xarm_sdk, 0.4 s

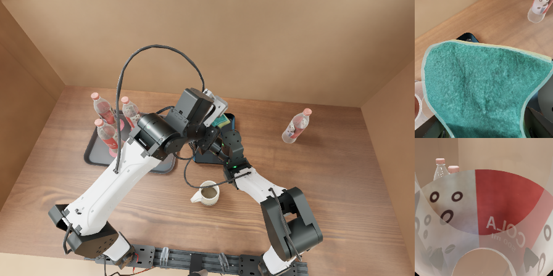R 423 53 232, 60 80 -8, 80 -60 4, 62. L 357 -9 357, 57 -35 -74, -57 -82 -5, 59. Camera 26 -20 895, 48 2 -88, 8 -100 2
right.set_servo_cartesian([423.3, 53.4, 232.3, 151.9, -84.6, 81.4])
right.set_gripper_position(536)
left.set_servo_cartesian([357.3, -9.5, 356.7, -176.0, -42.2, -37.7])
left.set_gripper_position(508)

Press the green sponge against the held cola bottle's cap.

right.set_servo_cartesian([457.8, 98.8, 180.0, 184.8, -79.0, 47.6])
right.set_gripper_position(422)
left.set_servo_cartesian([341.8, -2.0, 383.8, -179.9, -46.4, -35.8])
left.set_gripper_position(261)
